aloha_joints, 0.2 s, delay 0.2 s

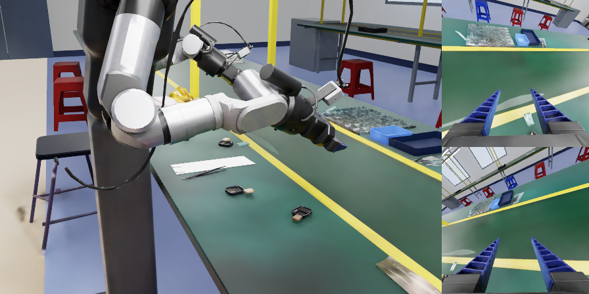R joints 11 -29 -10 -121 -52 40 -89, 430 -289 161, 88 24 -41, 9 -93 -35, 71. L joints -2 25 5 -120 40 57 89, 454 219 156, 78 -33 -53, -24 -94 24, 70. Camera -184 -1137 501, 33 88 -34, 94 -35 0
[-0.031, 0.430, 0.088, -2.092, 0.704, 0.990, 1.552, 0.68, 0.189, -0.498, -0.166, -2.104, -0.902, 0.699, -1.546, 0.69]

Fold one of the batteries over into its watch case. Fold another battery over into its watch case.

[-0.008, 0.495, 0.109, -2.074, 0.873, 1.064, 1.563, 0.67, 0.329, -0.603, -0.217, -2.042, -1.254, 0.642, -1.678, 0.68]
